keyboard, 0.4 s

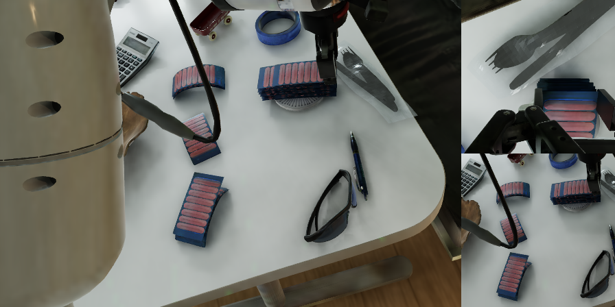R 13 664 653, 0 100 0, -14 0 -99, 56. Camera 717, -21 78 59, 97 25 0

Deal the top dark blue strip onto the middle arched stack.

> r15 x11
